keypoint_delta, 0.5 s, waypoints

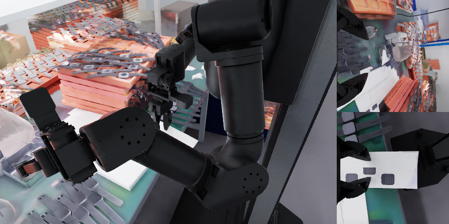R -29 666 770, 0 100 0, -60 0 -80, 47. L -300 446 436, -56 58 59, 72 0 69, 92. Camera 683, 0 59 81, 100 0 0

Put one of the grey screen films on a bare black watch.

R500501500497501494502500502
